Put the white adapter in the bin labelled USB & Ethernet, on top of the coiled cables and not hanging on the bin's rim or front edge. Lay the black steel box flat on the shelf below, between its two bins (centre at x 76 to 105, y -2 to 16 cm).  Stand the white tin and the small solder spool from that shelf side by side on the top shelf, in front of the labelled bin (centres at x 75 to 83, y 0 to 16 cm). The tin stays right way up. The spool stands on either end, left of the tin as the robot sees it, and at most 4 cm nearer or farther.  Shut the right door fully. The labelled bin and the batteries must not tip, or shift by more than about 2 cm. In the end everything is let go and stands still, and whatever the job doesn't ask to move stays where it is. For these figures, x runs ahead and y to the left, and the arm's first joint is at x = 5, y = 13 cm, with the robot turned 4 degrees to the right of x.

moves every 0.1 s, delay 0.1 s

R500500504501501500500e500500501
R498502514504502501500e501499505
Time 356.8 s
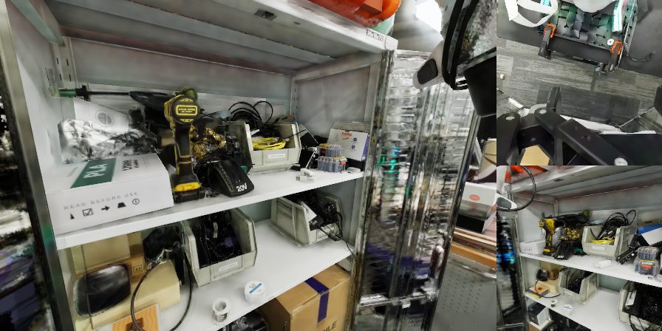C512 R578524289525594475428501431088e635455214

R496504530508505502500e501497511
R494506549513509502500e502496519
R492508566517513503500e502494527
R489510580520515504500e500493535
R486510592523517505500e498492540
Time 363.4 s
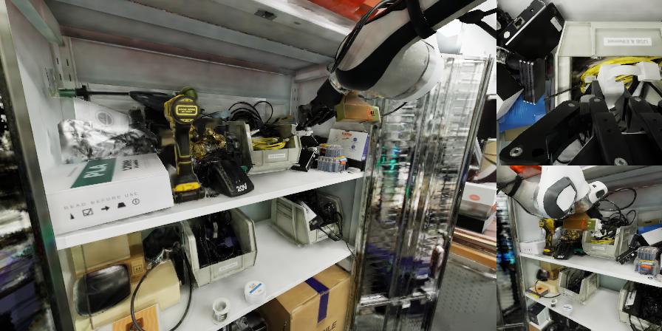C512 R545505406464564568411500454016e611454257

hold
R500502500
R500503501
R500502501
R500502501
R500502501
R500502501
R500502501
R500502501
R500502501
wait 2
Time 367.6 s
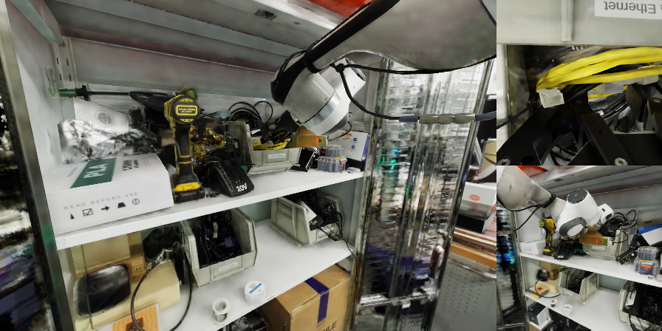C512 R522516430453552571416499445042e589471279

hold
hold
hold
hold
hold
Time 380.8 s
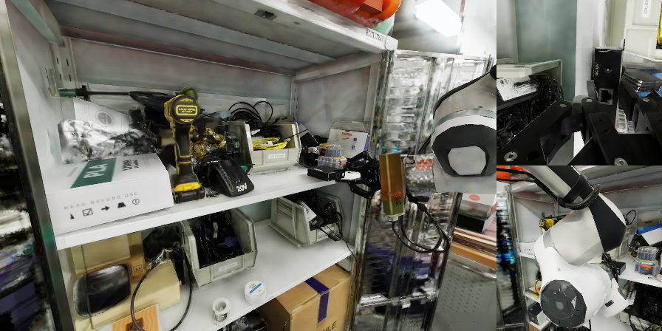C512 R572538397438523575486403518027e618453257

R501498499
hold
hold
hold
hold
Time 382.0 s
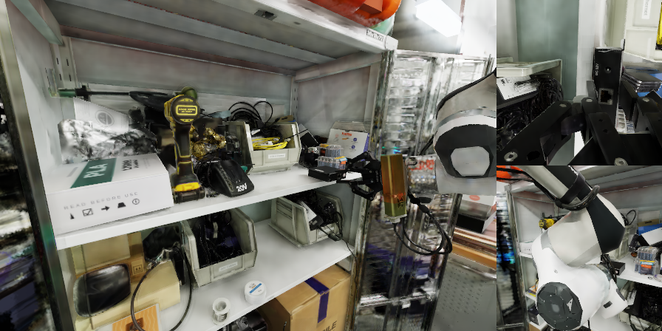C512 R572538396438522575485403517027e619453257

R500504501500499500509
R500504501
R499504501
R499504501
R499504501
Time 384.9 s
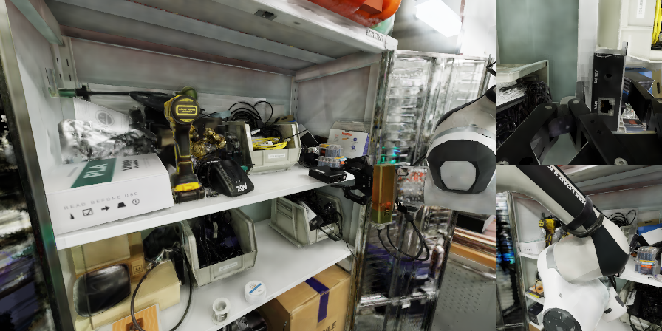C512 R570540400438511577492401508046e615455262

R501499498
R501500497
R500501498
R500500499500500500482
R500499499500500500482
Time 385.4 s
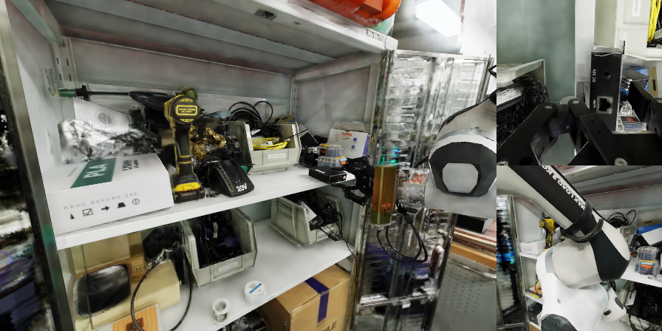C512 R570539399438508578495400507045e616455262

R500499500500500500484
R500499500500500500494
hold
hold
hold
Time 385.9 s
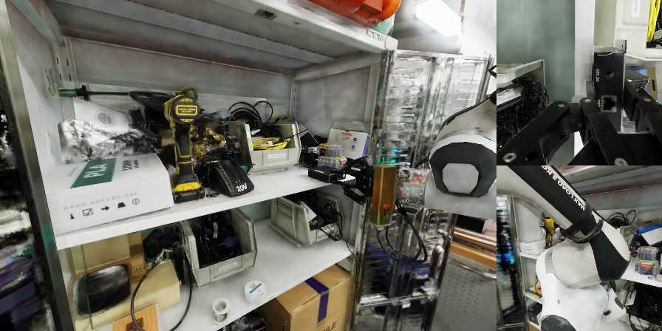C512 R570539399438508578495400506029e616455262

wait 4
R500498500500500500471
R500497500500500500471
R501492499500500500471
R502488498
R502486497498500498490
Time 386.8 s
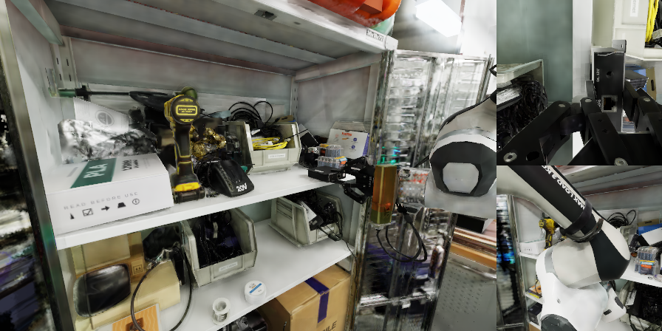C512 R570538399438508578495400506028e616455261

R502485495496500497473
R500485495496500498473
R498485496497499499473
R497488498
R497492499
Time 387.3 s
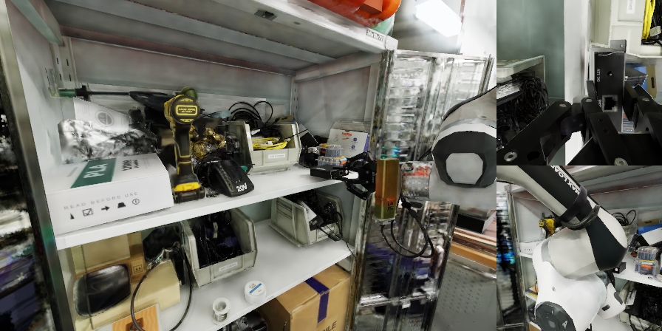C512 R571536398440511579493401509028e618454259

R497494499
R497494499
R498493500
R498494501
R499496501
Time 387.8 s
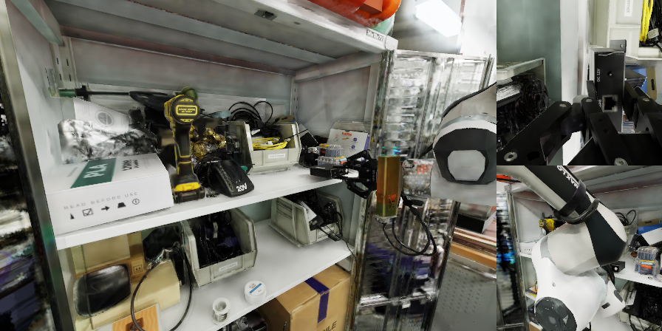C512 R571535398439512578493401510028e618454258

R499499501
hold
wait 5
R508501477497499497490
R517500452494499494490
R519508436491498493490
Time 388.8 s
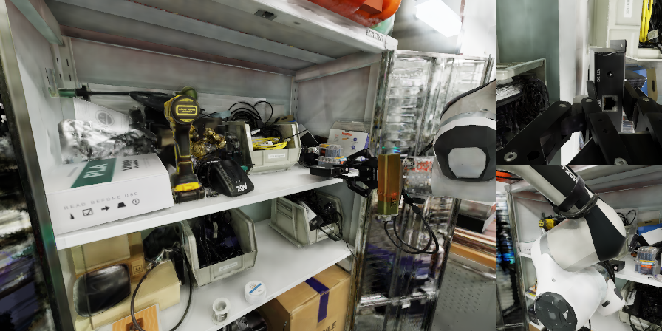C512 R571534398439514578492401511028e618453257

R518513427491497493490
R508535433490495493490
R498560443490493493490
R485576461490491495490
R478583478491490496490
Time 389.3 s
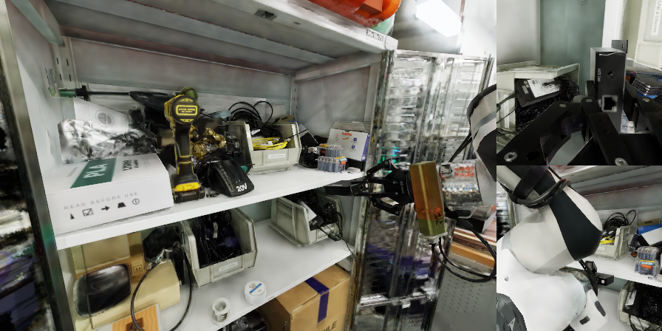C512 R576545378438531572480405524028e626451246

R471584496493489498490
R468586508494489499490
R466584521496491499490
R464582531497492499490
R460576541498494500490
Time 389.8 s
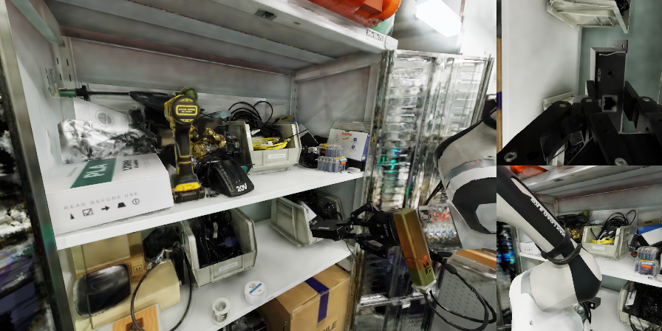C512 R566572374431539561475408530028e613456262

R457572547499496500490
R454568553
R452565557
R455560556
R459557554
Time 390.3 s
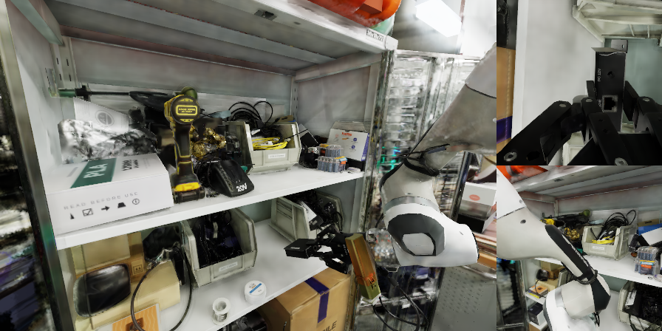C512 R550595388428542556471409531028e595472284

R468550545
R476543538
R485531528502502502490
R491521521502502502490
R496511515502502502514
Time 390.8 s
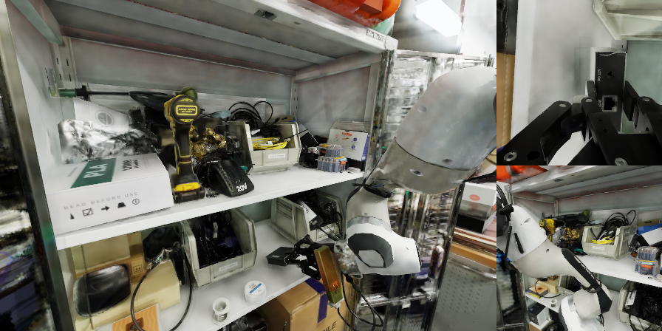C512 R539611400428542555471409531028e585489295

R499505511501502502507
R501501509501502502515
R502500507501502502508
R503502505501502501506
R505504504
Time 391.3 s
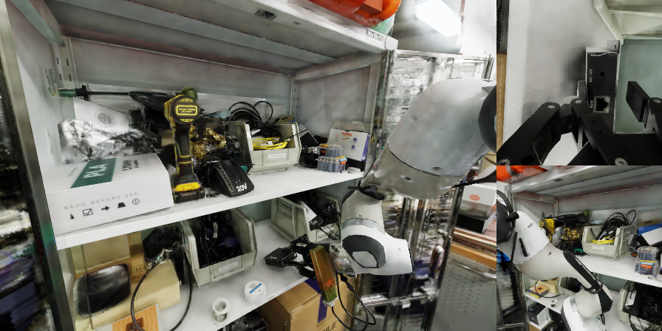C512 R537612403428541556472409531043e584492296

R505504503
R505504503
R505504503
R505504503
R504504502
R503503502
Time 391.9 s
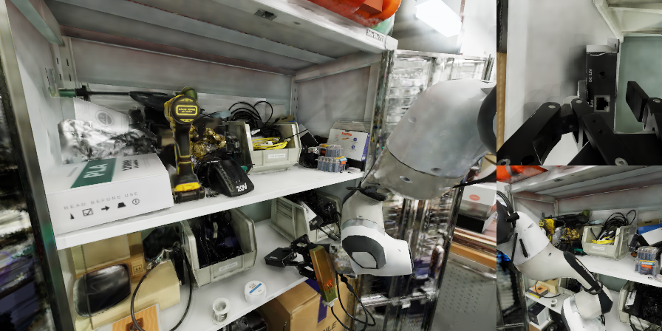C512 R538612403428541557473409531042e584492296

hold
hold
R499498501
R499498500
hold
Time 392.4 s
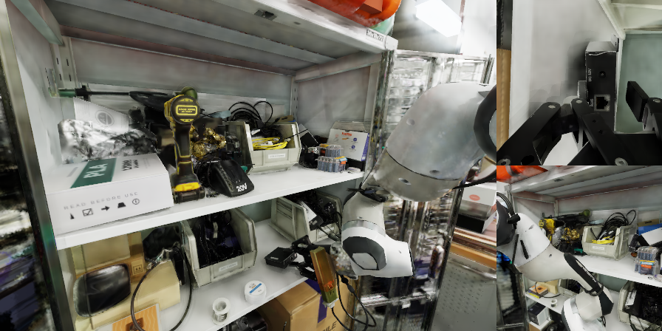C512 R539613404429541557473409531042e584493296

hold
hold
hold
R508501493497500497500
R517501486494500493500
R524500476490502492500
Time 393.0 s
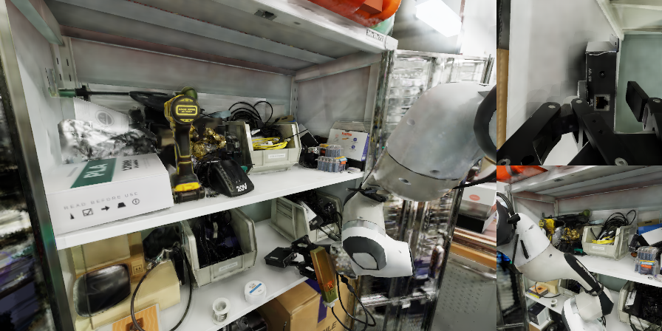C512 R539613404429541557473409530042e584492296

R527496466486505493500
R519483447477516505512
R510472430469526517512
R493471423461530526520
R479473421457530531511
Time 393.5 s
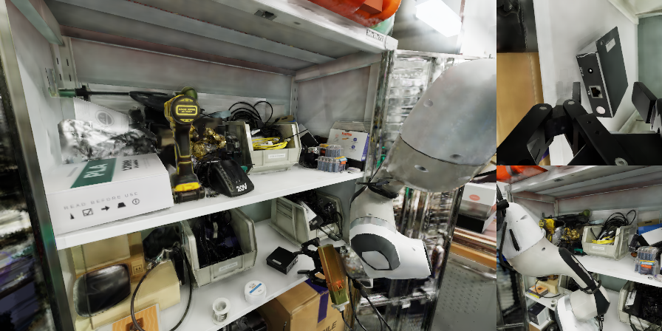C512 R545613394435549558485416553053e586485292

R467478427454527535521
R461484435452525536513
R459489441452524537521
R460492446452523537514
R465499461461519529513
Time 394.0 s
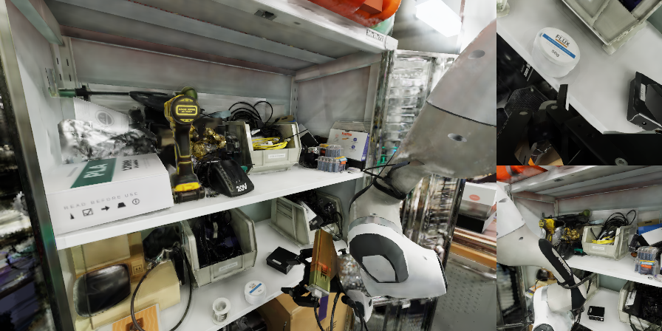C512 R529607373430548552537462585077e589475284

R470505473471514522508
R483504484482509513500
R492505491489505507500
R498505495493503503500
R500503496495502502500
